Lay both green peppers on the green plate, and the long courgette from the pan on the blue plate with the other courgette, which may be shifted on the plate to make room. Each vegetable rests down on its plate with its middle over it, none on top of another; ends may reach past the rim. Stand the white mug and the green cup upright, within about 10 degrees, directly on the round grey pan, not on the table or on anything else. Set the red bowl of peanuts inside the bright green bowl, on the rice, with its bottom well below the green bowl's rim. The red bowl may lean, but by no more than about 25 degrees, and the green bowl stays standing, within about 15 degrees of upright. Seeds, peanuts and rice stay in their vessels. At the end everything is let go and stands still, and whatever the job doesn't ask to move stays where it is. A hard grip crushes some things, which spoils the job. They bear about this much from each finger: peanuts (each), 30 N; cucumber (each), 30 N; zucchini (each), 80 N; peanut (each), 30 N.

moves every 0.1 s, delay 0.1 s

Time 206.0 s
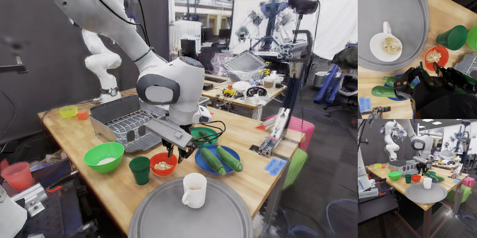C526 R492608375483598511420479556040e419464344

hold
hold
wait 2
R502511503501500499500
R505523506501500497500
R502532506
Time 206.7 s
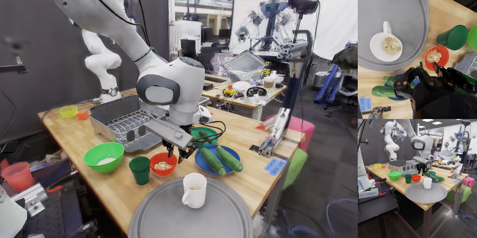C526 R492608376483598512420480556040e419464344

R498537506
R497532504
R498525503
R496514499501498501500
R494507497501498503500
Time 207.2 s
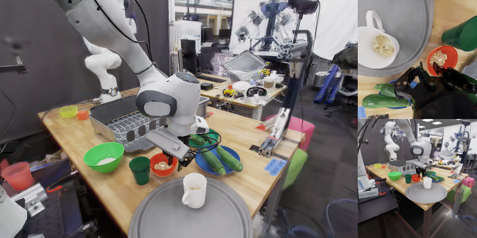C526 R491619377485598511420481557040e424469347

R496502498
R497500499
R497500500
R497500500
R497500500501498502460
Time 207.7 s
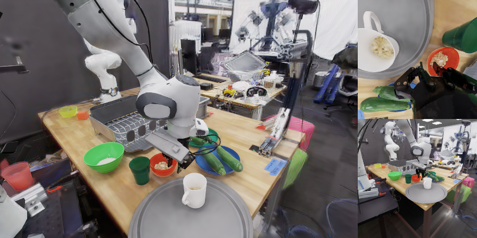C526 R490620376484598511420481557040e424470347

R497500500501499502460
R499500500501499501463
R500500500501500501474
R501499500500500500484
R501500500500500500494
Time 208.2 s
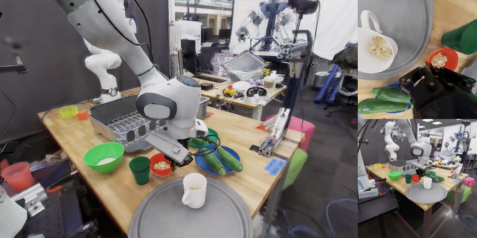C526 R489620376482598512420479556005e424469347

R502490502499500501495
R502481504499500502495
R502455504
R501432502
R491421503
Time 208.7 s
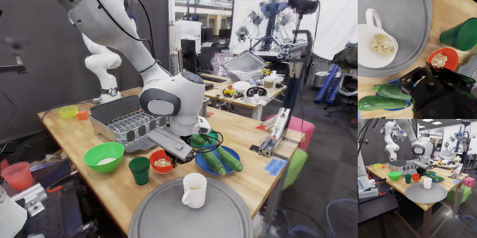C526 R491615378480597512420476555005e423468346

R480420505
R472441507498502498495
R467464508498502497495
R471485504498502497495
R478496499497502498495
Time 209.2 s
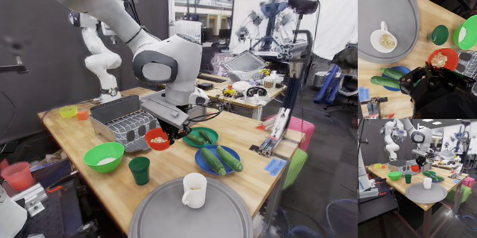C526 R488593381481597514419476554005e411458339

R488499496497502498495
R494499495497502497495
R497498496498502497495
R497498496498502496495
R497497497498502497495
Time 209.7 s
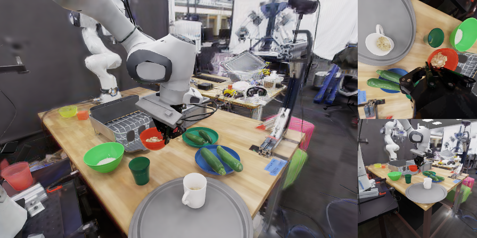C526 R484593381480597513419476554005e409457338

R496497499
R497497500
hold
hold
R502501499
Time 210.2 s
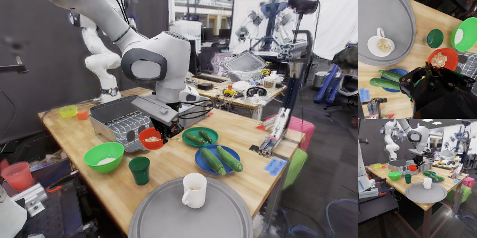C526 R483592381483598512420479556005e407456337

R502502500
R502502501
R501502501
R501502501
R501502501
R501502501
R501502501
R501502501
R501502501
R502501501
R502501501
R502500501
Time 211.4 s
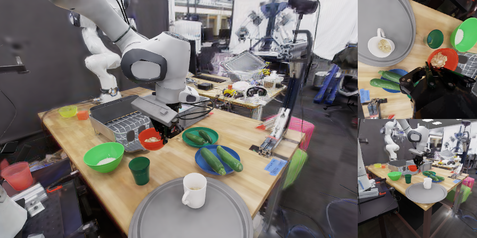C526 R483592380482598512420479556005e407456337

R502500501
R502500501
hold
hold
hold
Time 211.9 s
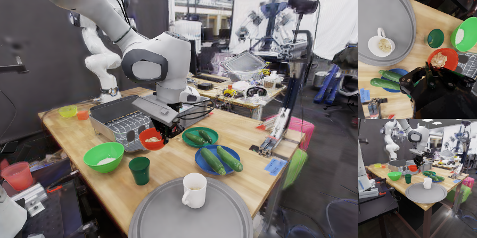C526 R483593381483598512420479556005e407456338

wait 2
R493489499500499501495
R488479498499499502495
R469473504500496501495
R451469511501494500495
R426473516501492500495
R407479516500490501495
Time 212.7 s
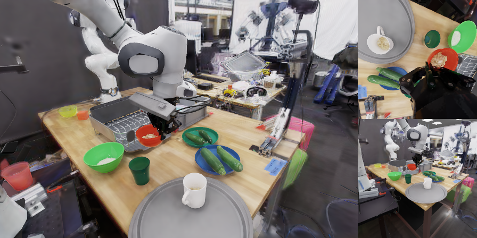C526 R479588383482598511417479551005e403454335

R397484514500489500495
R395487511500489500495
R404495508500490498495
R413503505501490498495
R436524504502494497495
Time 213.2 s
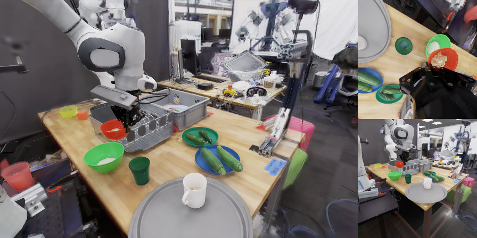C526 R445585392479597507410478537005e388449328

R454542504503498497495
R473561501502501498495
R486574498
R495571496
R500563495
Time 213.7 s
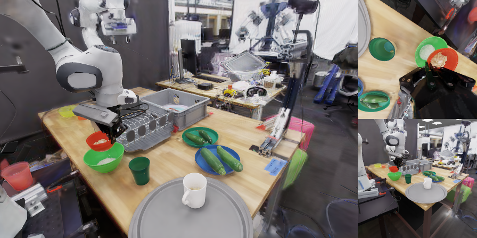C526 R430601394481598509408479532005e388450332

R502546497
R503532501
R503519503
R502511503
R500506499
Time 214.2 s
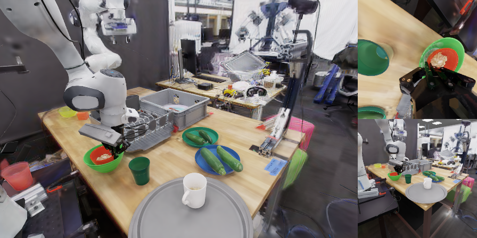C526 R430617393481598507408480532005e397455347

R498502495500501501495
R498502494
R498502494
R498502494
R498502494
R498502494499501501514
R498501494499501501508
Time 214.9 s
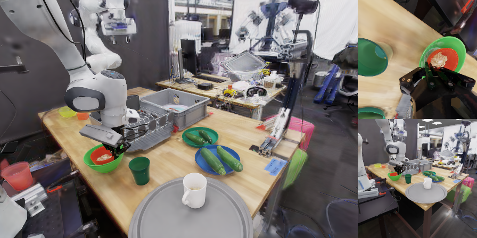C526 R430617393481598507408479532005e398456348

R498501495500501500507
R499500496
R500499498
R501498500
R501498501
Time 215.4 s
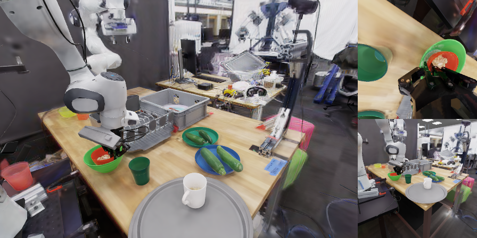C526 R429618391480598507408479534012e398456348

R501498502
R500498501
R500498501
R499498501
R499498500
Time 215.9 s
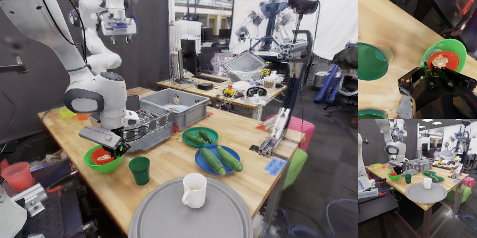C526 R429618391480598507408479533012e398456348

R500498500
R500498500
hold
hold
hold
hold
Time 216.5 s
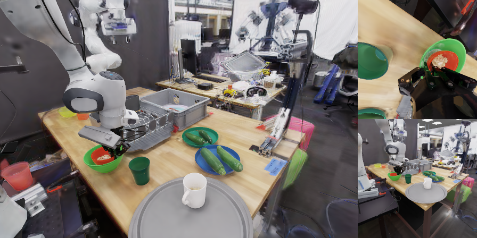C526 R429618392481598507408479533012e398456347

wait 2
R500487497499500501500
R501475494498500502500
R509452489
R515434486
R530435478499508500529
